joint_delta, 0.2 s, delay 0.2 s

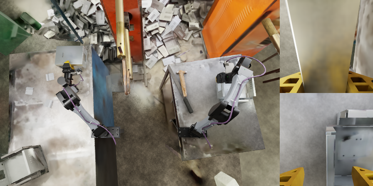R joints -30 110 103 -76 -5 -30, 341 -496 157, 14 1 -99, 0 -100 -1, 56. L joints 39 148 78 70 40 90, 520 602 53, 100 0 1, 1 1 -100, 34. Camera 23 -6 1257, 21 5 -98, 0 -100 -5

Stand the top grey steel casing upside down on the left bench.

R503500419599503502500 L499527508518488500466
